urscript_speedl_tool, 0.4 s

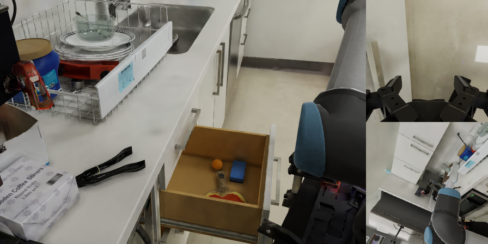R 415 853 981, -35 94 1, 91 34 -23, 85. Camera 556, 0 54 84, 100 0 0

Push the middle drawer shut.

speedl(in_tool([0.001, -0.043, 0.015, 0.00, 0.00, 0.00]), a=5)
rq_move(0)
